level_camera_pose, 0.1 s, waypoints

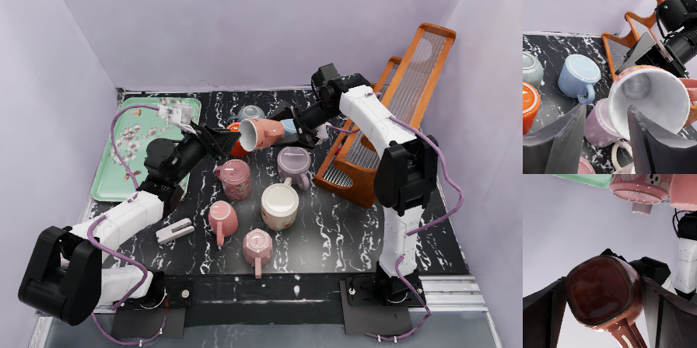R 30 636 499, -78 62 -11, 27 18 -94, 68. L -85 602 476, 62 -8 78, 64 -52 -56, 39. Camera 852, -1 86 51, 100 1 0
R507659375422562489527518406068 L479651369562492578564448444039

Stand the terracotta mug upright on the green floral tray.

R508659375422561489528519406028 L485651373562491578564448443040
